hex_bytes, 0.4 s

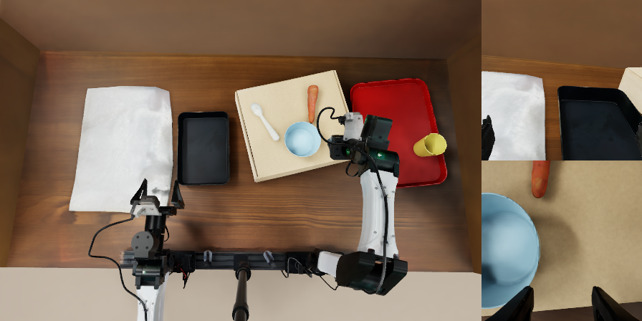R 293 868 220, -15 90 42, 99 13 6, 41. L -242 872 91, 5 8 100, 99 -12 -4, 95. Camera 1056, 0 98 18, 100 0 0

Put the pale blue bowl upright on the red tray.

7FC7B580180B8077CF931800800800800800800000
